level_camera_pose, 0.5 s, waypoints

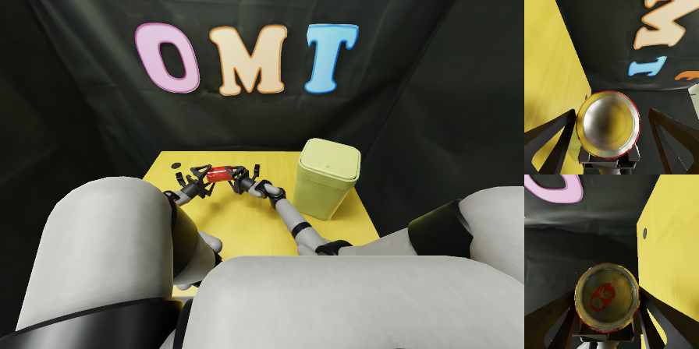R -143 509 500, -82 -1 57, -1 100 1, 64. L -213 504 490, 57 -1 82, -1 -100 -1, 88. Base. Camera 692, 0 72 70, 100 -1 0
R464627375418499557499600501064 L447626373557499582499400499088 B500500500

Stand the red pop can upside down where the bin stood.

R464627375418499557500600501058 L449626373557500582500400500084
